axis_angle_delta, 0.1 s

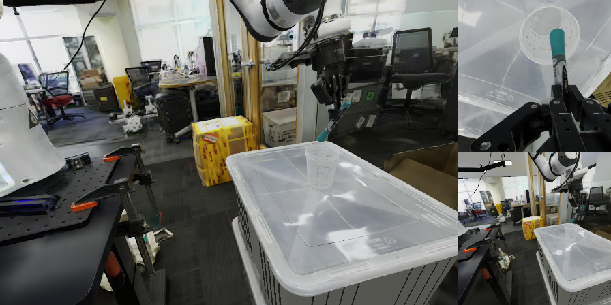R 721 -35 218, 10 -24 -97, 93 37 0, 15. Camera 332 -509 380, 19 89 -41, 96 -25 -9

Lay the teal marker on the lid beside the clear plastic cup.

position: -0.6 -0.1 0.4; rotation: 0.54 0.76 -0.37 0.5; gripper: 0.0
